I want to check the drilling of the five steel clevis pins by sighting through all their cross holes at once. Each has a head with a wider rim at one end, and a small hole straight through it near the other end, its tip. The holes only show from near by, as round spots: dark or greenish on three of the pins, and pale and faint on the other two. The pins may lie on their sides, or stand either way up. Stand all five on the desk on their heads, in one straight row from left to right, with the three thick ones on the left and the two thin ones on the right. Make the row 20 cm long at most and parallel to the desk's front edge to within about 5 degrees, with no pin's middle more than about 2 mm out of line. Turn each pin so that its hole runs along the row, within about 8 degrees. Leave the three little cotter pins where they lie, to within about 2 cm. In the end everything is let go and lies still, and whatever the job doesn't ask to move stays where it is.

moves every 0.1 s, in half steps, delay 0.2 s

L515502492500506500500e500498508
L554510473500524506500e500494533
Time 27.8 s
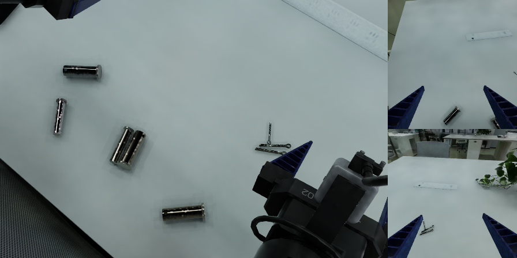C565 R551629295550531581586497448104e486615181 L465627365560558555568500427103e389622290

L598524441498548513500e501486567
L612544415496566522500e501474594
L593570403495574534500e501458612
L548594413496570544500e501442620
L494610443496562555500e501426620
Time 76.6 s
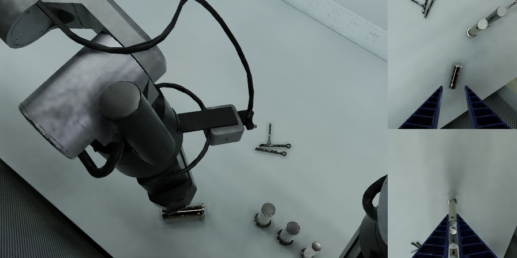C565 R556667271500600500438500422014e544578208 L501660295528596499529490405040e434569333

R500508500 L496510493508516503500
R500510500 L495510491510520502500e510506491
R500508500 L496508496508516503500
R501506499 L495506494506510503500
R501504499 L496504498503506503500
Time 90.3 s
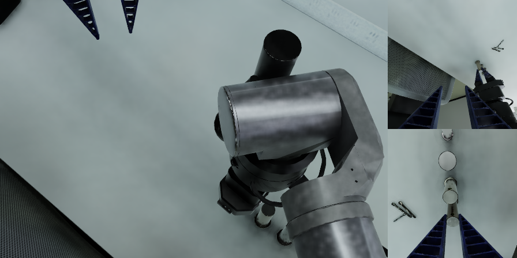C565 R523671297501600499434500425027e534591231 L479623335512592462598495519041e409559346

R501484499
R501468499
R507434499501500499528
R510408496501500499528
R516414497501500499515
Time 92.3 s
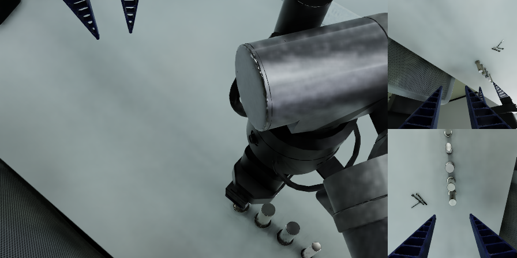C565 R526649295501600499434500425059e541580229 L479623335512592462598495519041e409559346

hold
hold
hold
hold
hold
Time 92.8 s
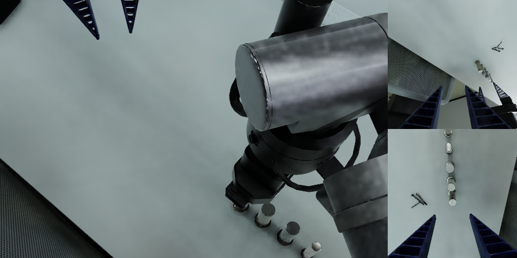C565 R526649295501600499434500425059e541580229 L479623335512592462598495519041e409559346

done
